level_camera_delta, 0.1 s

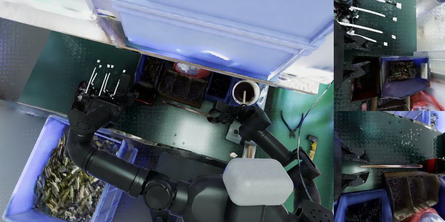R 235 1355 271, -47 87 15, 30 0 95, 26. L -180 1333 404, 16 83 54, 96 0 -29, 33. Camera 1367, 0 98 21, 100 0 0

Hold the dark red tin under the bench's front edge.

R500500500500500500498 L500500500500500500499
